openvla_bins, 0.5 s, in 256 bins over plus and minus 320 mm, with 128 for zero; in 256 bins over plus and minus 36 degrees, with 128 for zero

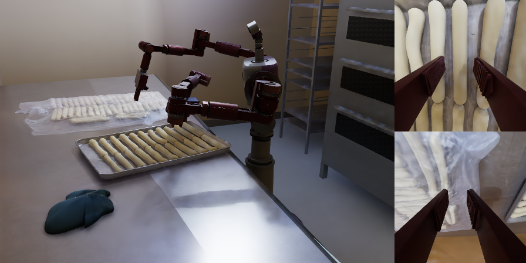R -358 -197 2375, -29 92 27, 24 34 -91, 25. L -109 -36 2158, -28 82 49, 85 -3 53, 39. Base. Camera 777, 0 -94 -34

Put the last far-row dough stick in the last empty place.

128 128 128 128 128 128 67 93 113 91 121 131 127 108 128 128 128
